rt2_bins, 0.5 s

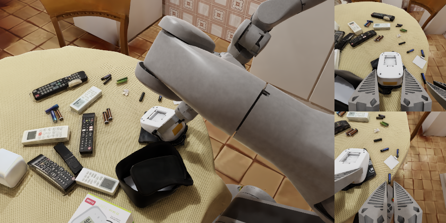R 504 -160 44, 33 5 -94, 16 -99 1, 20. L 528 -7 64, 50 5 -86, 10 -99 0, 93. Camera 90 507 865, 44 -50 -75, -75 -66 0

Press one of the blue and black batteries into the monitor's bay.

0 129 128 127 128 128 128 211 128 128 128 128 128 128 143
